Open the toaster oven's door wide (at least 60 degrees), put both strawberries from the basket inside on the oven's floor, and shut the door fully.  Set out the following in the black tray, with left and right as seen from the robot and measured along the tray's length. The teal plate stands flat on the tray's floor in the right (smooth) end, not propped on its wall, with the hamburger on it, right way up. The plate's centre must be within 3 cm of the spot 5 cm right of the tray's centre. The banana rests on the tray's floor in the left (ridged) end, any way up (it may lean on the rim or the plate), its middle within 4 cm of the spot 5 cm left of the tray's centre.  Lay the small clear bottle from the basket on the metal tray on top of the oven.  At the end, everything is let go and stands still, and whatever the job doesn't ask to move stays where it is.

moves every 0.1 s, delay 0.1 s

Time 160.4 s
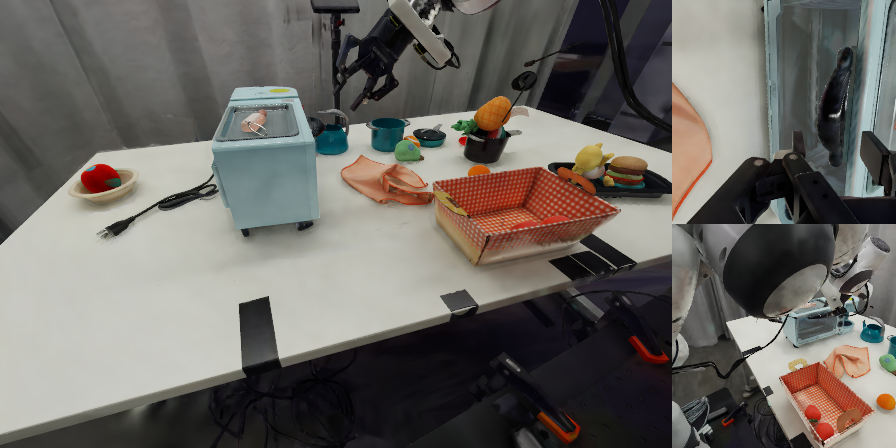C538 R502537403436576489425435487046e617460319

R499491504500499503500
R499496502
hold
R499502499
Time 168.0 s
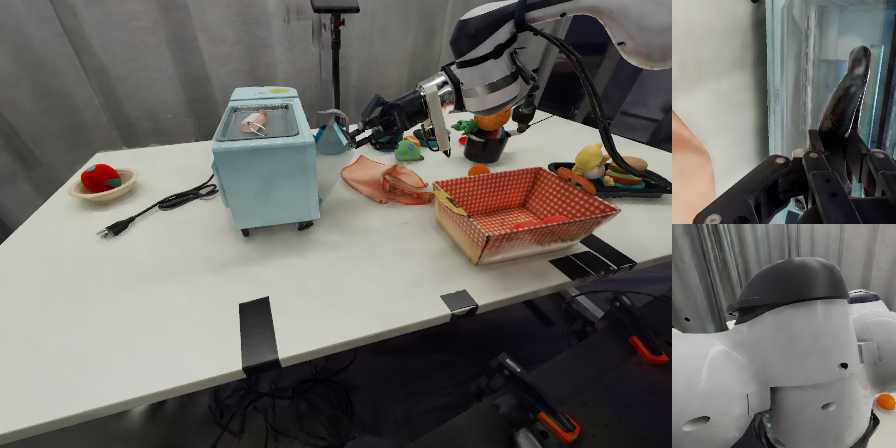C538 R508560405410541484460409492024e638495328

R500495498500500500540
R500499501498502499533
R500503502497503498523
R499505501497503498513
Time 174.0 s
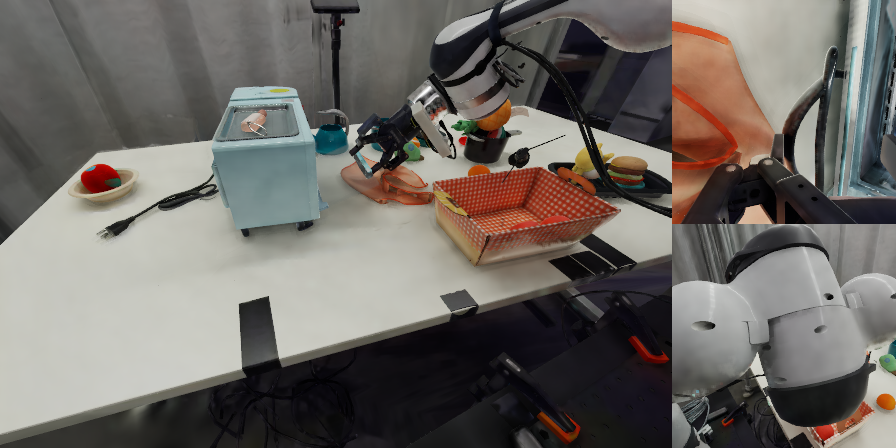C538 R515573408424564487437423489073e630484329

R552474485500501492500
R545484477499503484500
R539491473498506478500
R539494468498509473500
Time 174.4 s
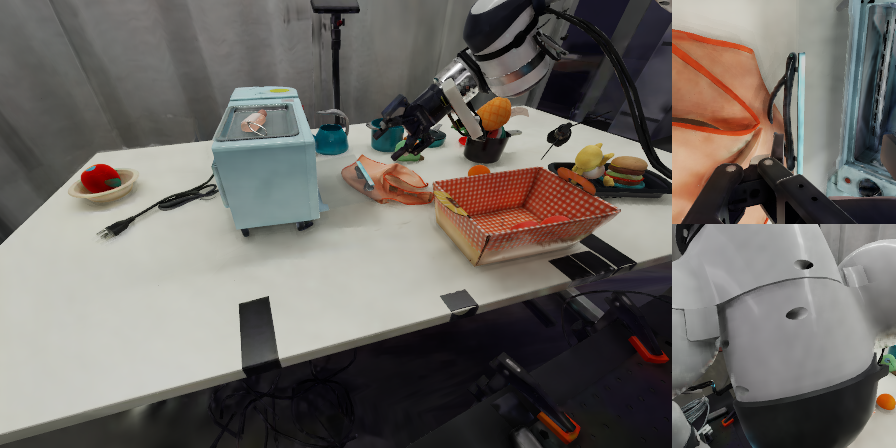C538 R528566404428568488432427491073e636474322

R544495467499510469500
R552497467500511468500
R559498468501511467500
R554500476502510473500e461437453
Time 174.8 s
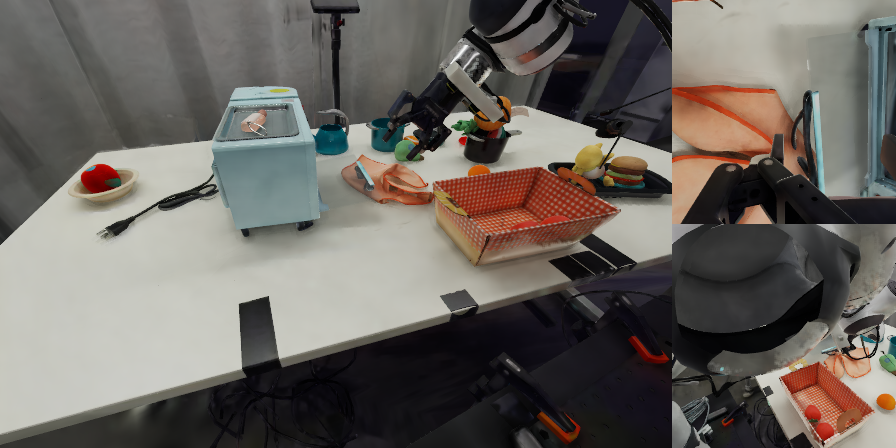C538 R535564395444582489417444498073e630459313

R556499476503510473500
R556498475502510474500
R548497478502509478500
R550494476502510477500
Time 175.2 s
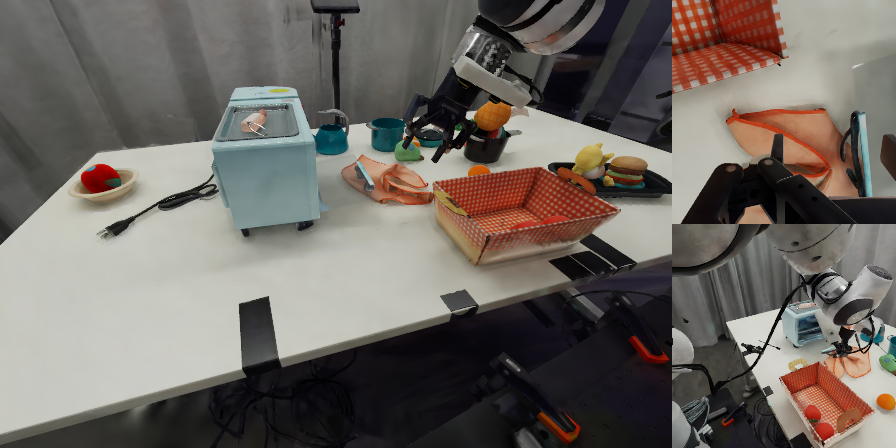C538 R545564387462592491408462504073e622446303

R551493474502510476500
R547493476501509478500
R549491474501509477500
R550490472501510476500
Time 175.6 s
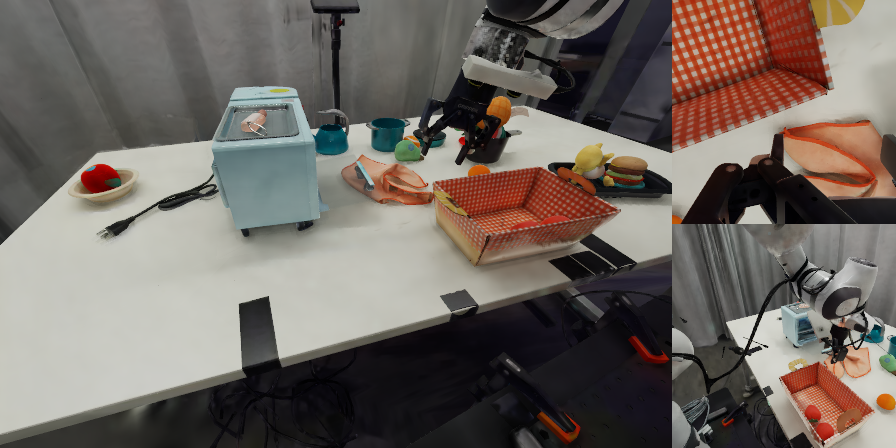C538 R555563380478597493403479510073e613438293

R546490476501509479500
R547489475501509478500
R549488473501509477500
R544489477502508480500
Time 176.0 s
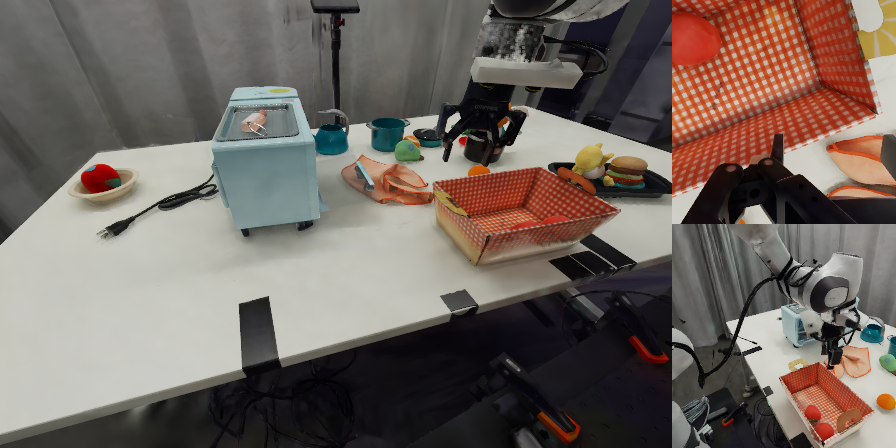C538 R565562373495600492402497517073e603433283

R545489476502508479500
R544489477502508479500
R542489477502508479500
R532489485502506484500
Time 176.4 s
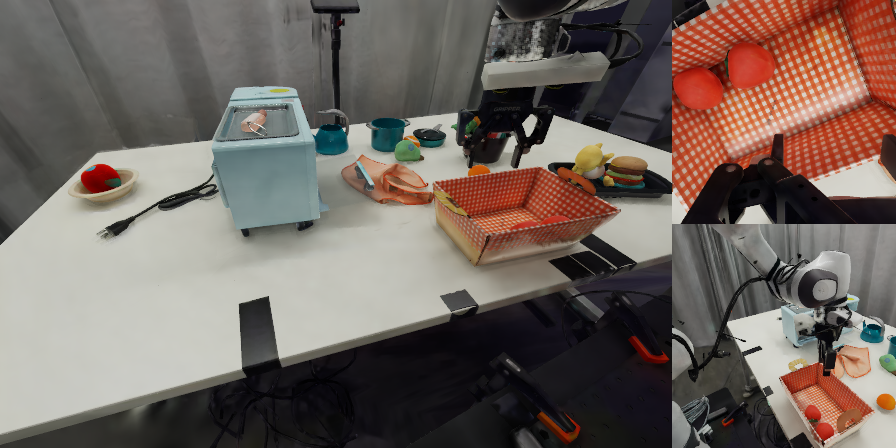C538 R574561365511599491404513524073e595430275

R528490488502505485500
R526490490502504487500
R524492490502503488500
R522492492502503489500
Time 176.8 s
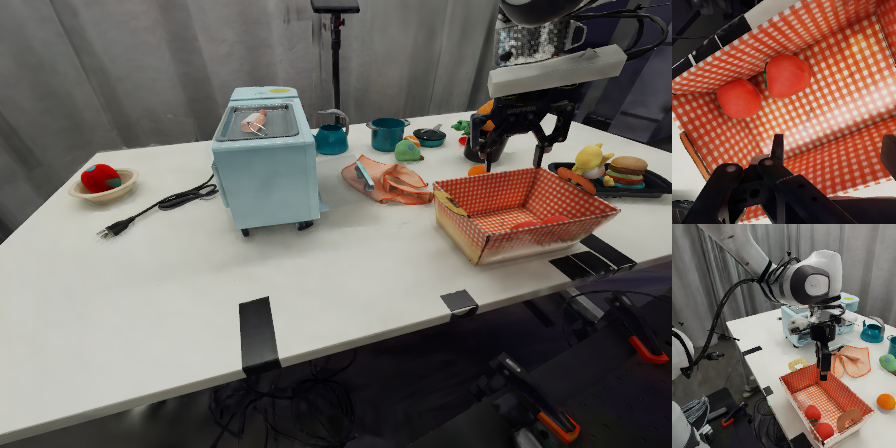C538 R580560361521597490407523527073e589430270

R520492493502503490500
R518492494502503491500
R517492495502502492500
R517493495502502492500e492500489
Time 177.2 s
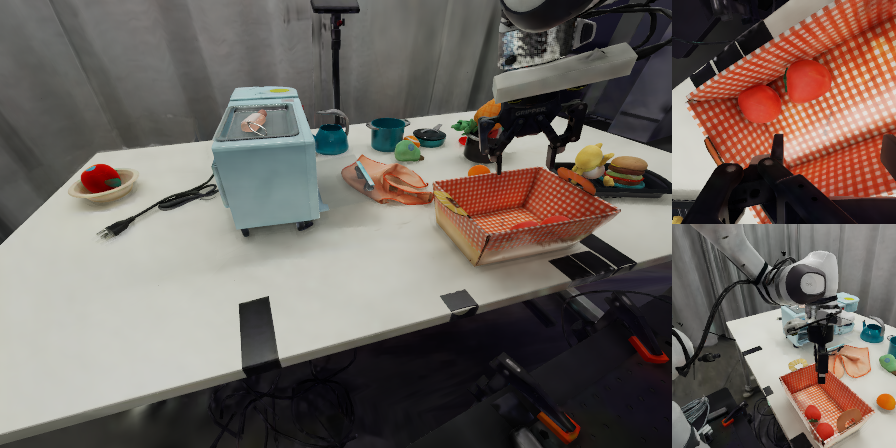C538 R583559359526596489409528529073e587430267

R516493496502502492500e493500490
R512493497502502493500
R510494499501501495500
R508493501501501496500
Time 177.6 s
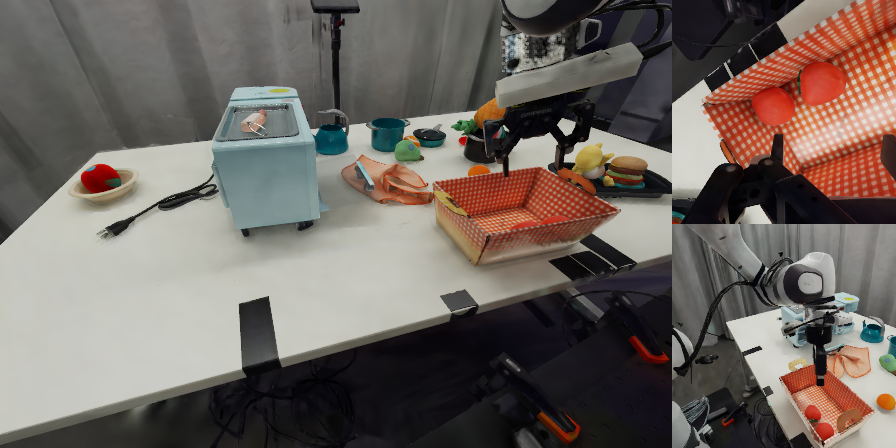C538 R585559357530595489410532530073e586430266

R508494502502501497500
R507494502502501497500
R507494502502501497500
R506494502
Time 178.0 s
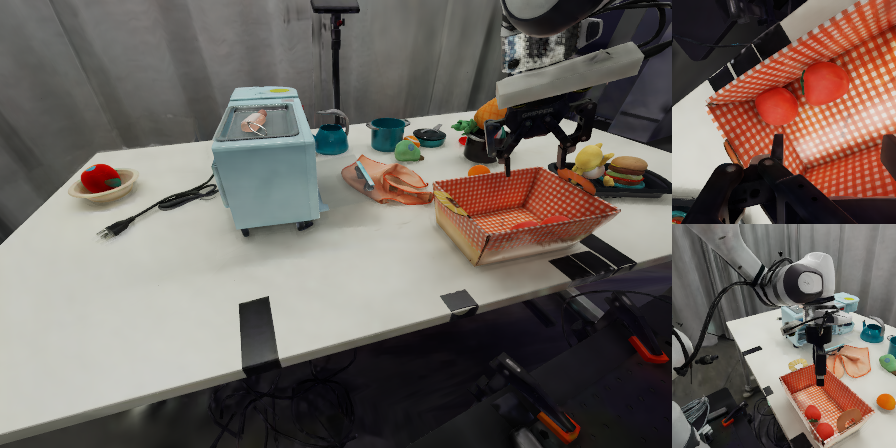C538 R586558358531594490411533531073e585430266

R504496501
R502498500
hold
hold
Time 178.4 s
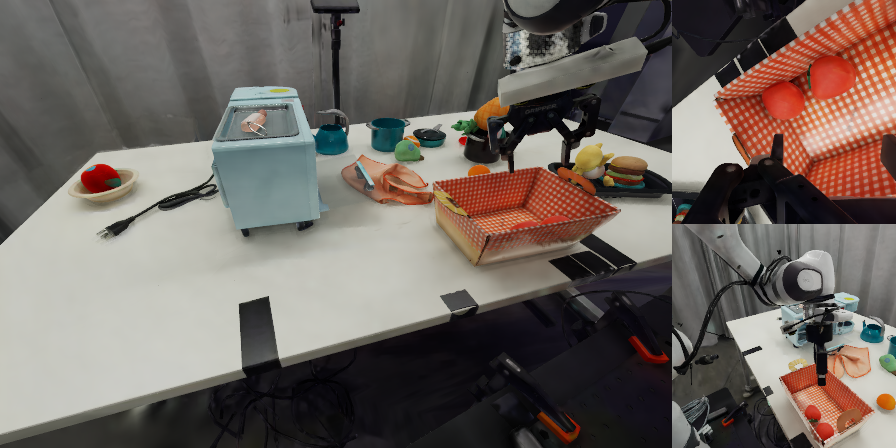C538 R587557358533594491412534532073e585430265

hold
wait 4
R500515498
R501530495
R500542494
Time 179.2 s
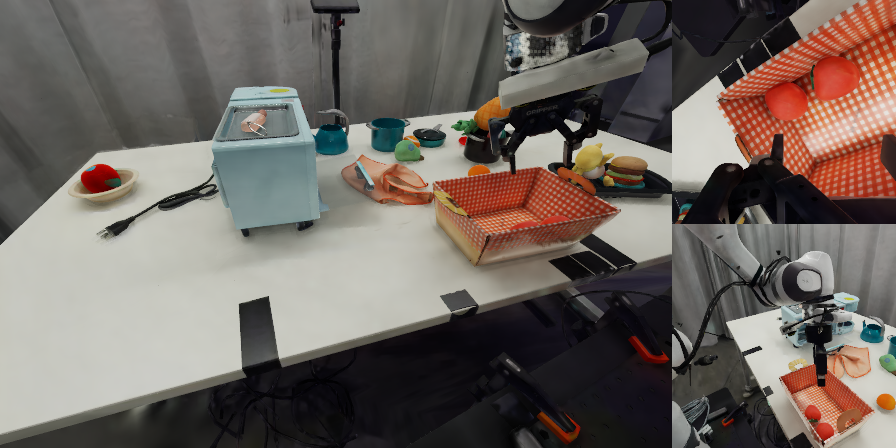C538 R588559357535593490412537532073e586430267

R497551494500500503500
R495555494499500505500
R492553495499500507500
R489541498499501508500
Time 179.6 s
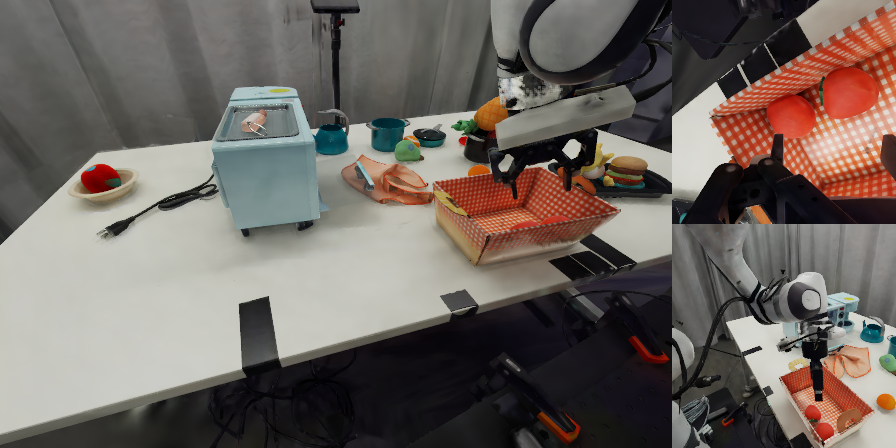C538 R591572354540591491414540530073e595431276

R488536498499502508500
R490530499500502507500
R491526500500501506500
R490520500500500505500
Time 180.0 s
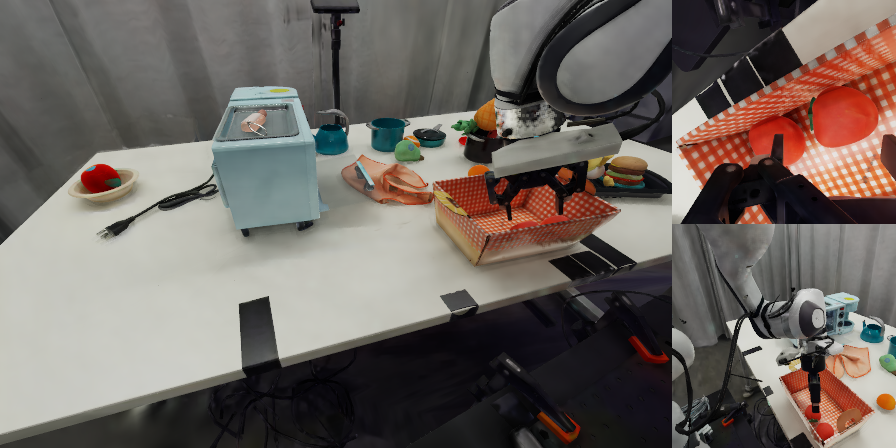C538 R591581352536593490413538531073e606433286

R490517500501500504500
R490515501501500504500
R491514501501500504500
R492513500501500504500
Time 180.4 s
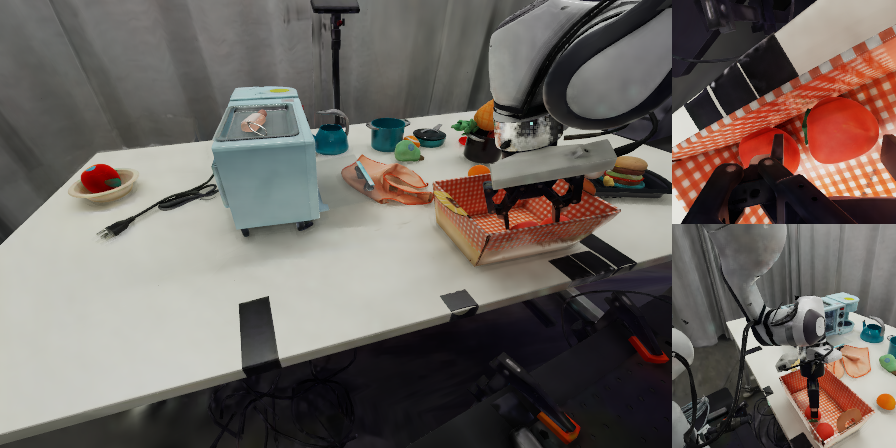C538 R591585351536593490412537531073e610435290

R492513500501500504500
R492513500501501504500
R492512499501501504500
R492510500501500504500
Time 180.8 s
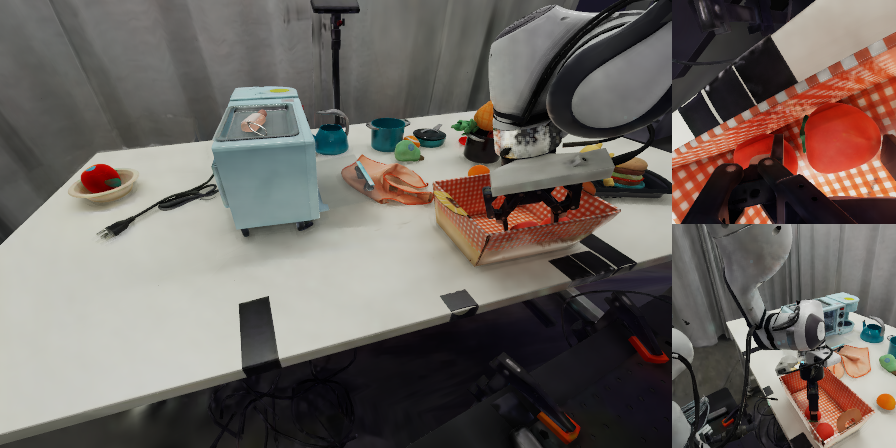C538 R592587351535593490412537531073e612436292

R491507501501500503500
R491505501501500503500
R491504502501500503500
R492503502501500503500
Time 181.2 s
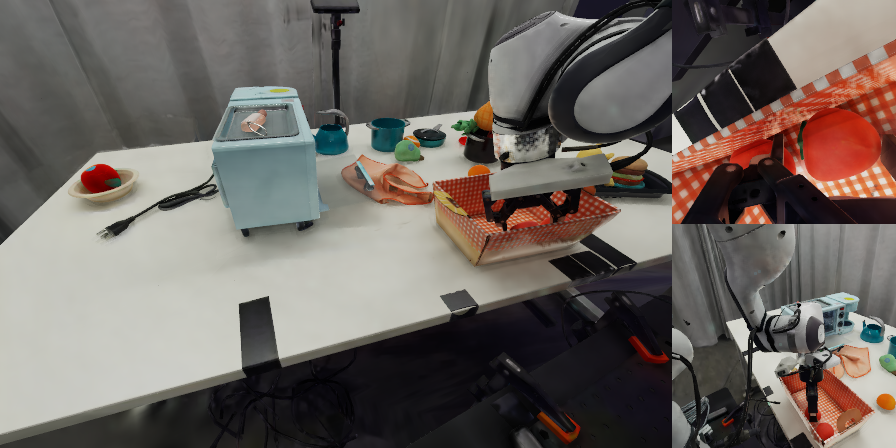C538 R591588350535593490412537531073e612437293

R492503502501500503500
R494503502
R496502501
R498501500
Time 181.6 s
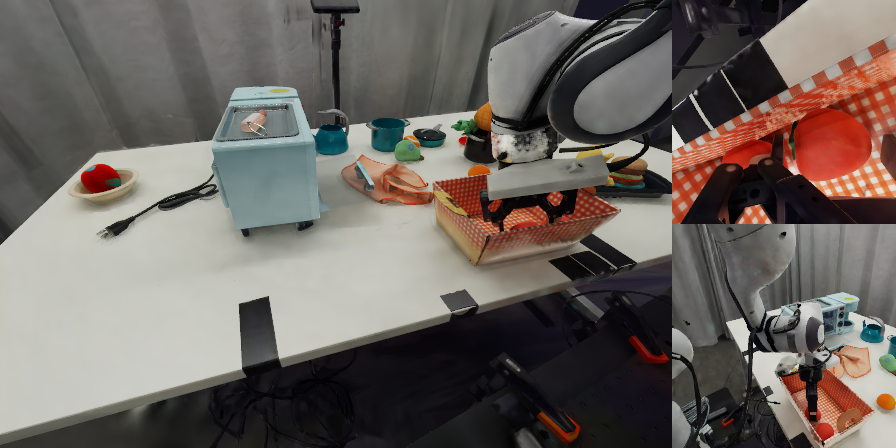C538 R590589351533594491412535531073e612437293

R499501500
hold
hold
hold
R500499500500500500460
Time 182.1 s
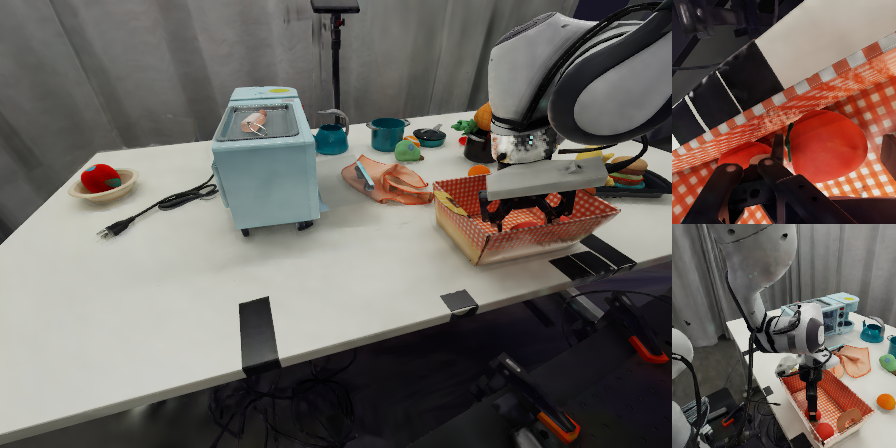C538 R589589351533594491411534531073e613437293

R500499500500500500460
R500499500500500500460
R500499500500500500460
R500499500500500500460
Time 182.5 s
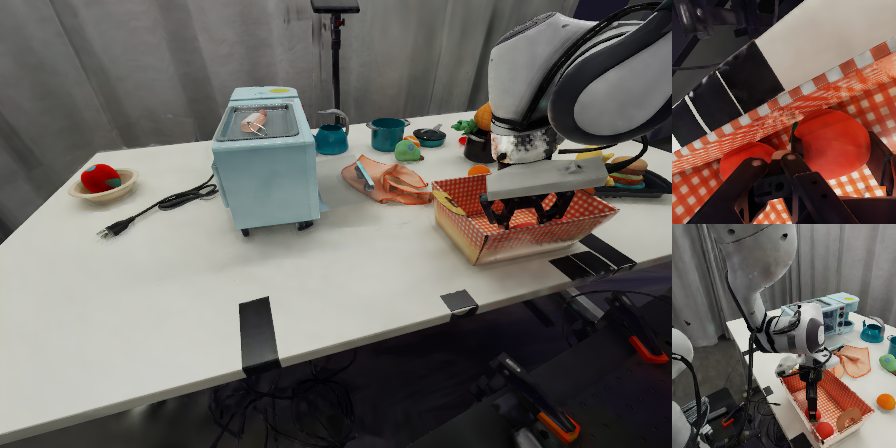C538 R589589351533594491411534531046e613437293

R500499500500500500460
R500499500500500500460
R500499500500500500460
hold
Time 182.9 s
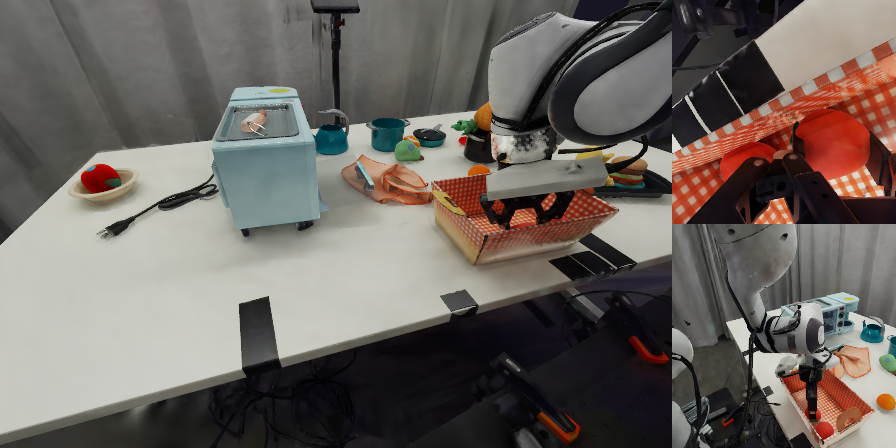C538 R589589351533594491411534531046e611436292

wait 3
R500477500
R500454500
R502438500
R510444501502498496490
R517440499503497492490
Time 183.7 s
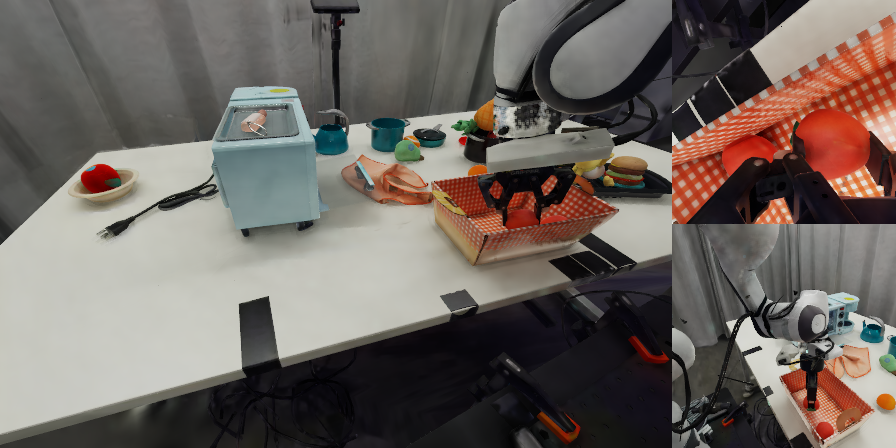C538 R585577352526596487410528533046e602433281

R519436496503497492490
R516426495502497493490
R512441496502497494490
R508460496501497496490
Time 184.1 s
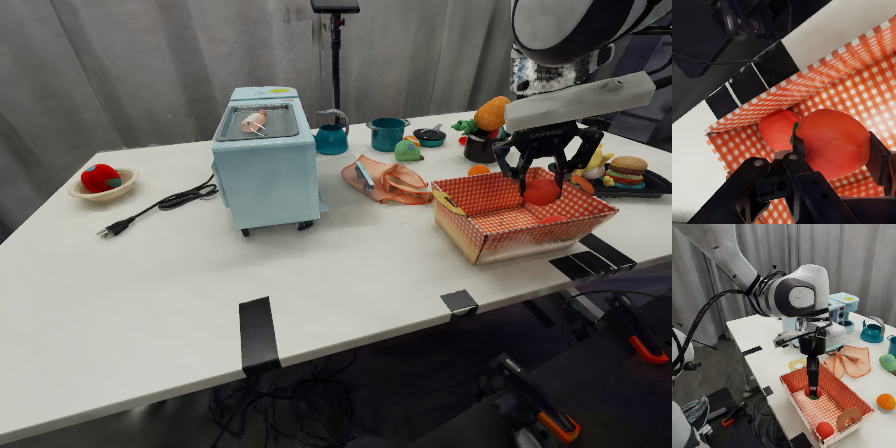C538 R588560352531595490411532533046e582431262

R505480494
R504494493
R503500492496500501490
R502501492496501501490
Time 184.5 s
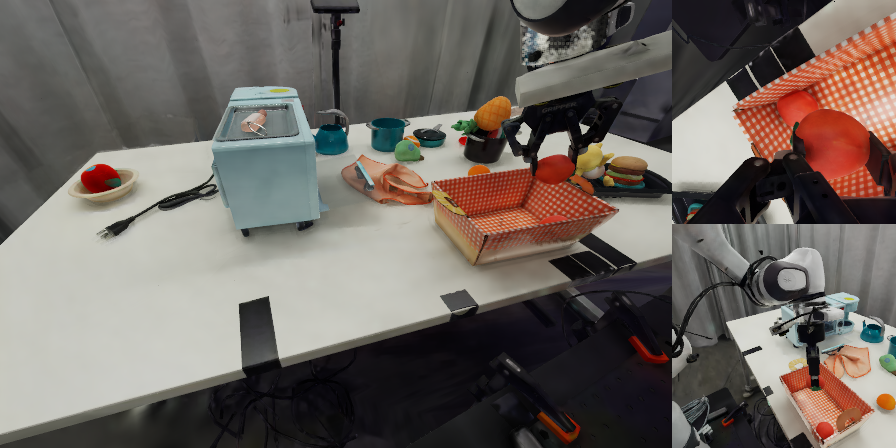C538 R589555352534594493412534532046e576432253

R500501494497500501490
R499500497
R498500499
hold
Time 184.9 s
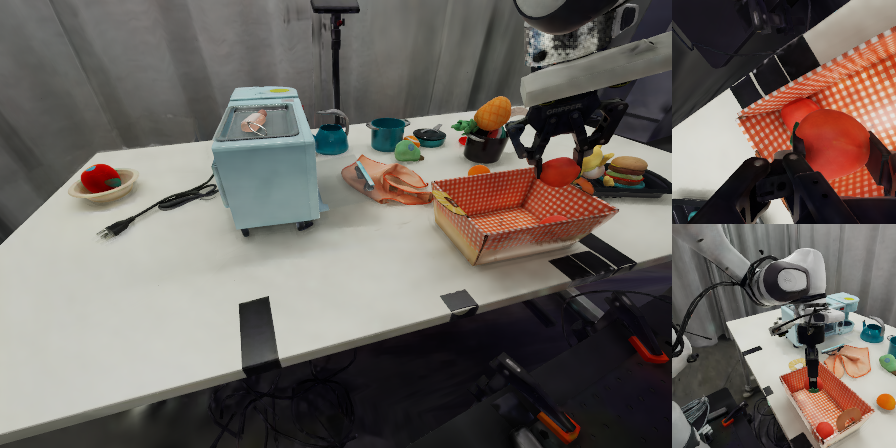C538 R590555351533594491411534531046e577432253

hold
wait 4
R486500509498506505490
R473500517496511510490
R473501518496512510490
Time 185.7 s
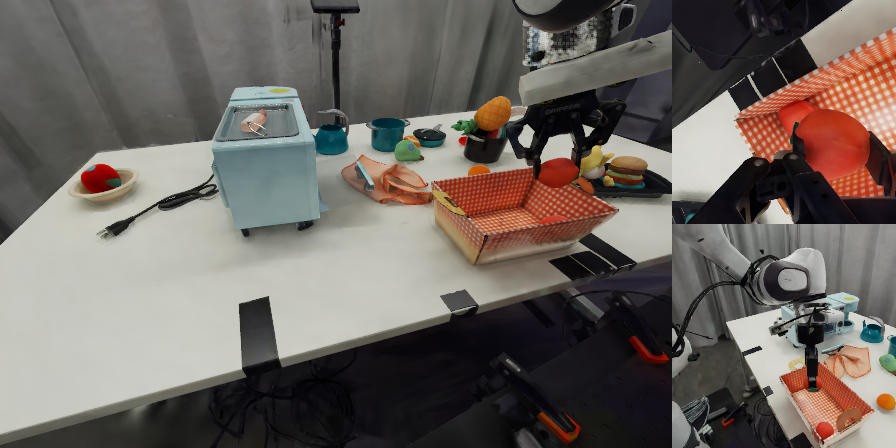C538 R587555351530595489411532533046e579431256

R467502523495514512490
R463504525494516514490
R467504522494514512490
R464504524494515514490
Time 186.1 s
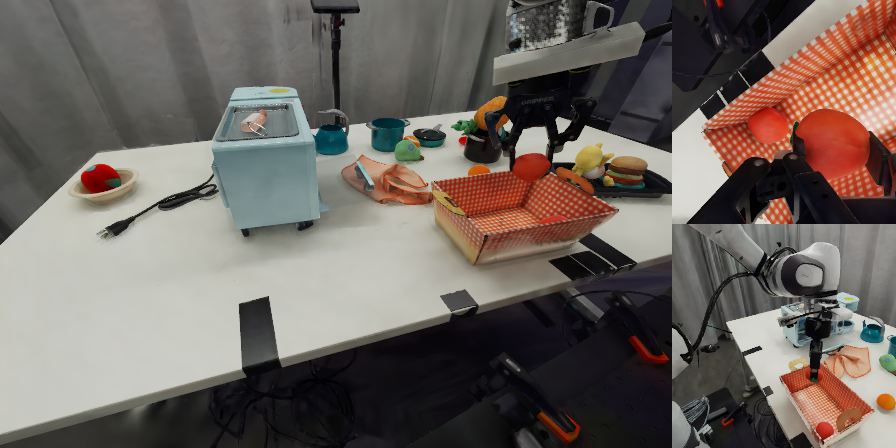C538 R578555357517597481413524543046e587430266

R461503526493516514490
R468502522495514511490
R465502525494514512490
R463502527494516513490
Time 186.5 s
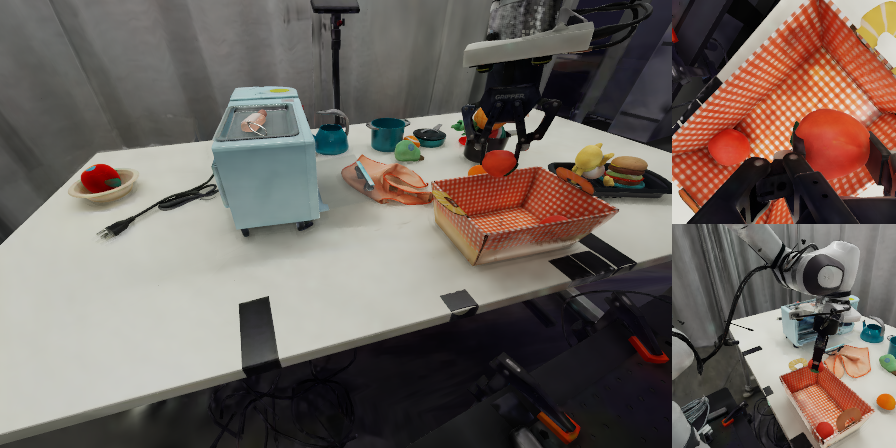C538 R568556362502597475417515553046e599431279

R469501523495513510490
R466501524494514511490
R462502525494515512490
R468501522495513510490
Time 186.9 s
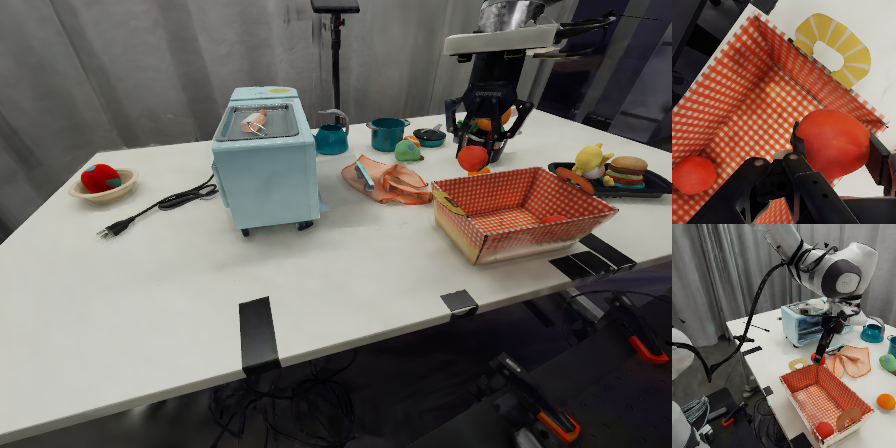C538 R559556368486595471423508564046e609435290

R464501524494514511490
R460501526494516513490
R465500523495514511490e511518527
R462500525495515512490e510520527
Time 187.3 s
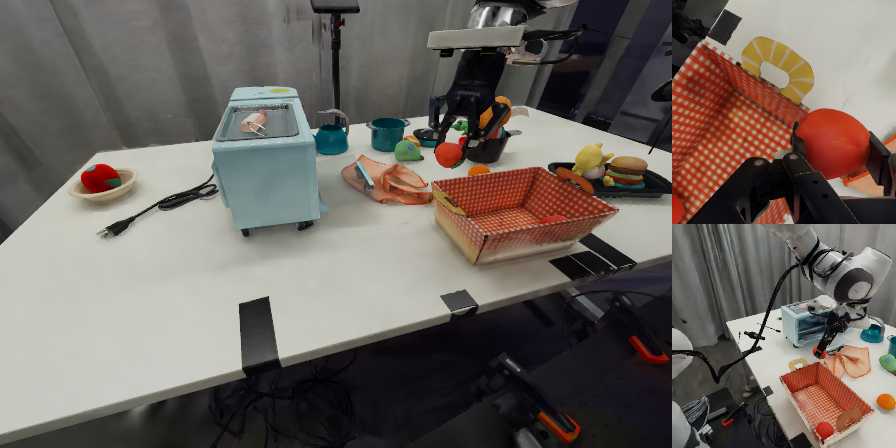C538 R550556374471590467431504572046e615441298

R459501528495517513490
R467500524497514510490
R466501525496516511490
R464501526495518513490
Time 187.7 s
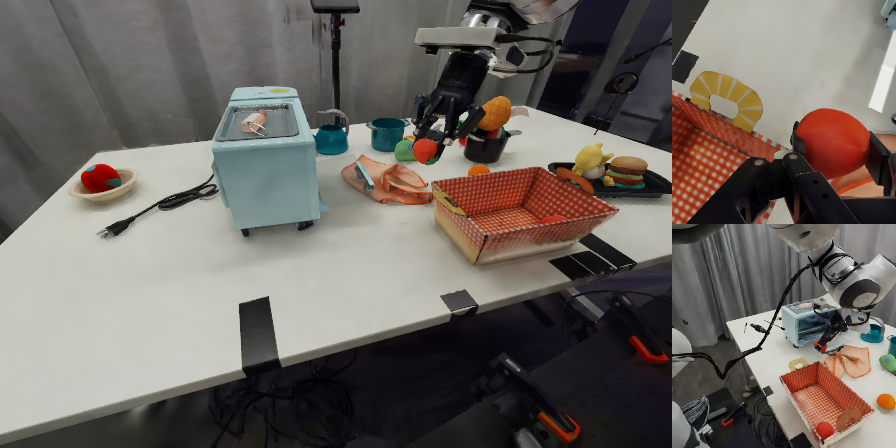C538 R541557379457584467440500580046e618446305

R460501528494521515490
R459502528493522516490
R459502527492522517490
R460501526492522517490
